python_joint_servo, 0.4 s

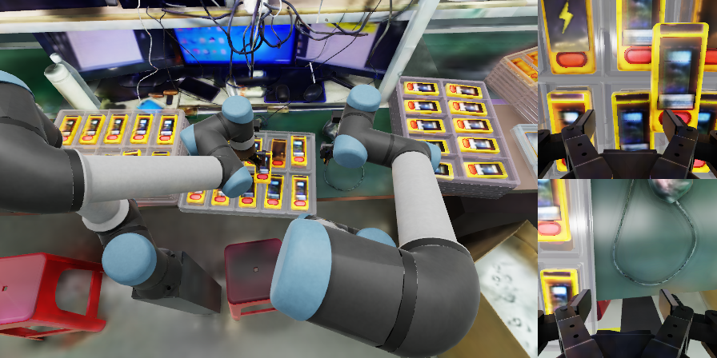R joints -200 -114 140 -116 -90 -15, 310 -276 139, 0 0 -100, -8 -100 0, 68. L joints -238 -89 129 -130 -90 -53, 326 29 94, 0 0 -100, -9 -100 0, 68. Camera -171 -40 925, 48 -1 -88, -3 -100 0
right.servo_j([-3.493, -1.982, 2.443, -2.032, -1.569, -0.269])
right.gripper.move(0.068)
left.servo_j([-4.162, -1.553, 2.256, -2.268, -1.570, -0.928])
left.gripper.move(0.068)

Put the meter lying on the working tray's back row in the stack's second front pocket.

left.servo_j([-4.179, -1.422, 2.101, -2.247, -1.571, -0.948])
